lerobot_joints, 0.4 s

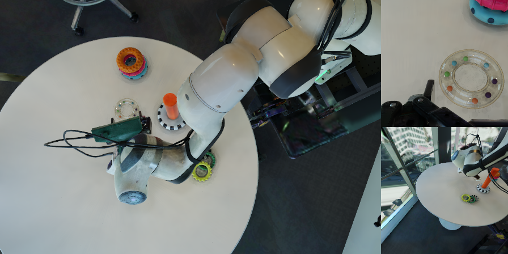R joints 8 53 3 -81 -51 103 -43, 657 -72 40, -14 -78 -61, -99 17 1, 88. Camera 568 238 1066, -8 -18 -98, -91 41 0
{"j1.pos": 7.7, "j2.pos": 52.8, "j3.pos": 2.8, "j4.pos": -80.6, "j5.pos": -51.0, "j6.pos": 103.0, "j7.pos": -43.3, "grip.pos": 100}

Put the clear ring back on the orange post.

{"j1.pos": 5.8, "j2.pos": 52.9, "j3.pos": 2.0, "j4.pos": -83.4, "j5.pos": -52.4, "j6.pos": 106.7, "j7.pos": -42.4, "grip.pos": 100}
